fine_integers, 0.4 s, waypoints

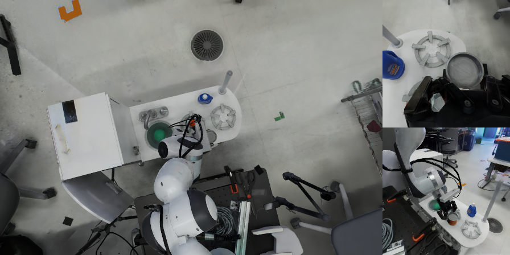R 531 -67 104, 6 -62 -78, -100 -9 0, 63. Camera 497 21 1503, 7 -1 -100, -19 -98 -1
53136,-6704,10390,19278,-17618,6720,6340

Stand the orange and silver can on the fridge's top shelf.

49741,389,22333,24382,-12963,7004,2316
